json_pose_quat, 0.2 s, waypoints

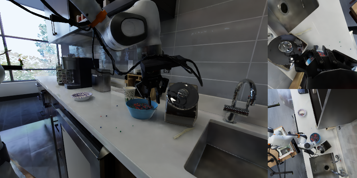R 411 -318 282, 16 -11 -98, -65 73 -19, 35. Camera -8 -443 433, 86 45 -23, 47 -88 3
{"arm": {"position": [0.411, -0.318, 0.282], "rotation": [0.053, -0.356, 0.929, -0.079], "gripper": 0.035}}

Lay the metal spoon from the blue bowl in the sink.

{"arm": {"position": [0.427, -0.310, 0.288], "rotation": [0.066, -0.351, 0.931, -0.079]}}
